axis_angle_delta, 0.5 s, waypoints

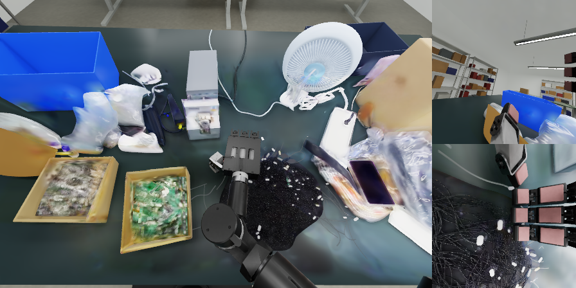R 539 -157 1, 62 60 -51, 50 -80 -34, 10, tips -20 94 158, -33 98 129, -38 119 107, -36 141 85. L 353 487 260, 80 2 -60, -60 2 -80, 122, tips -34 -91 164, 69 -223 214, 66 -250 189, 61 -267 155. Camera 278 -90 586, 49 -2 -87, 0 -100 2

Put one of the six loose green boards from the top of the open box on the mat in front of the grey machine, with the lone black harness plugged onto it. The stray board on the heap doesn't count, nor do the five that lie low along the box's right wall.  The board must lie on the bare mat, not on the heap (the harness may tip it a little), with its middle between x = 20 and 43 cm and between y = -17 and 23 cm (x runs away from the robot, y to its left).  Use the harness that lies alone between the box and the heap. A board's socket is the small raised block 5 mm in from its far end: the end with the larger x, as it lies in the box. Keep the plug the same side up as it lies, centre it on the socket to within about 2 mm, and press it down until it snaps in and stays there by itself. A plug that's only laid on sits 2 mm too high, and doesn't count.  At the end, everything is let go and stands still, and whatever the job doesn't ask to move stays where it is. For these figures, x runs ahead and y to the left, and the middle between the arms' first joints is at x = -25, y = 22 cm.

right position: -0.4 0.0 0.0; rotation: -0.06 0.17 -0.98 0.4; gripper: 0.9; thumb: -0.1 0.0 0.0; index: 0.0 0.0 0.0; middle: 0.0 0.0 0.0; ring: 0.0 0.1 0.1
left index: -0.1 0.0 0.0; middle: 0.0 0.0 0.0; ring: 0.0 0.0 0.0
